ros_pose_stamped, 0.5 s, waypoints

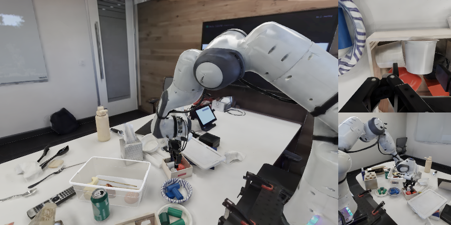R 579 -67 63, -1 0 -100, 88 -47 -1, 57. Camera 79 545 657, 63 -70 -35, -74 -68 3
pose: {position: {x: 0.5786, y: -0.0673, z: 0.0631}, orientation: {x: -0.858, y: -0.513, z: 0.004, w: 0.003}}
gripper: {position: 0.0566}

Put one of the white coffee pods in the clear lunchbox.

pose: {position: {x: 0.5804, y: -0.0682, z: 0.0622}, orientation: {x: -0.854, y: -0.520, z: 0.001, w: 0.002}}
gripper: {position: 0.0000}
